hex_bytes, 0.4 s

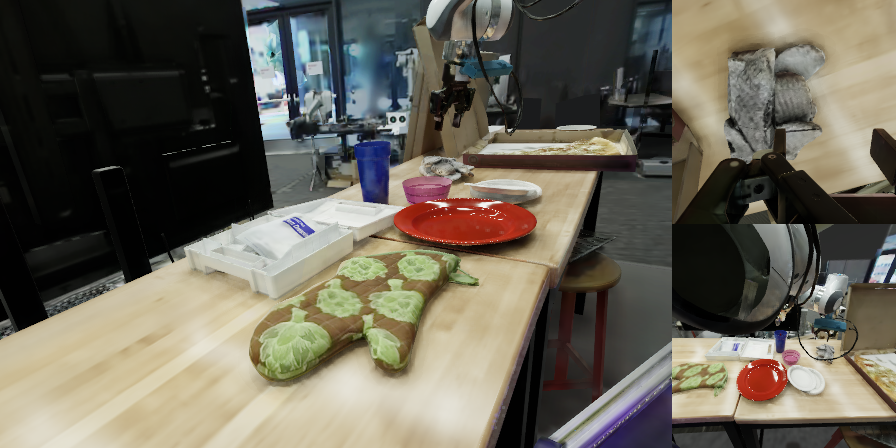R 292 127 1068, -12 98 18, -84 0 -54, 64. Camera 284, -3 33 94, 100 9 0

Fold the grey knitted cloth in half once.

done
